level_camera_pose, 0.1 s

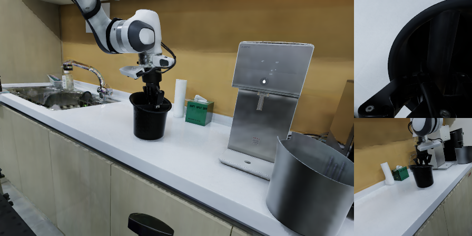R -69 190 731, 15 98 10, -56 0 83, 28. Camera 310, 3 28 96, 99 -11 0
R483548433515598510444500583028

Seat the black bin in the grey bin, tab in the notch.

R483540433514598510444500583000
